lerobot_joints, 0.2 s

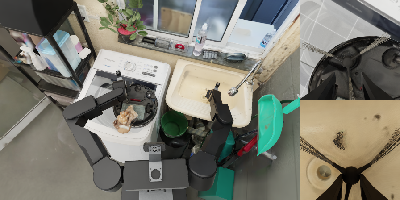R joints -62 34 80 -26 -93 -16 42, 607 -492 -170, 36 -17 -92, -45 -89 -1, 25. L joints 87 -34 -84 99 86 74 -69, 539 177 108, 42 1 -91, 17 -98 7, 36. Camera -96 20 1117, 48 -1 -88, -4 -100 -1
{"right_j1.pos": -61.6, "right_j2.pos": 34.0, "right_j3.pos": 80.0, "right_j4.pos": -26.3, "right_j5.pos": -93.3, "right_j6.pos": -16.4, "right_j7.pos": 42.0, "right_grip.pos": 25, "left_j1.pos": 86.8, "left_j2.pos": -33.7, "left_j3.pos": -84.2, "left_j4.pos": 98.7, "left_j5.pos": 86.4, "left_j6.pos": 74.4, "left_j7.pos": -68.6, "left_grip.pos": 36}

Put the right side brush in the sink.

{"right_j1.pos": -61.0, "right_j2.pos": 34.0, "right_j3.pos": 80.0, "right_j4.pos": -26.2, "right_j5.pos": -93.5, "right_j6.pos": -16.7, "right_j7.pos": 41.9, "right_grip.pos": 41, "left_j1.pos": 86.8, "left_j2.pos": -33.7, "left_j3.pos": -84.3, "left_j4.pos": 98.7, "left_j5.pos": 86.5, "left_j6.pos": 74.4, "left_j7.pos": -68.5, "left_grip.pos": 36}
